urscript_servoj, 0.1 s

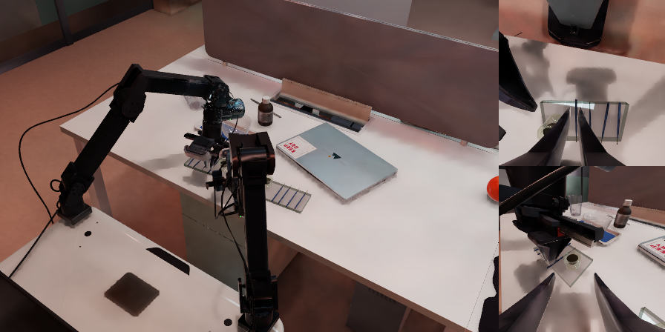R joints 39 118 42 60 -9 -3, 358 29 48, 63 72 -28, 75 -66 0, 58. L joints -25 132 112 -80 7 146, 353 104 37, -23 -3 -97, -14 99 0, 14. Camera -508 -617 940, 65 43 -63, 56 -83 0
servoj([0.6858, 2.0599, 0.7411, 1.0474, -0.1496, -0.0500]) # right
rq_move(87) # right
servoj([-0.4345, 2.3094, 1.9608, -1.3884, 0.1189, 2.5545]) # left
rq_move(215) # left

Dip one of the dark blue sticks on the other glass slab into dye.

rq_move(86) # right
servoj([-0.4301, 2.3210, 1.9332, -1.3617, 0.1348, 2.5666]) # left
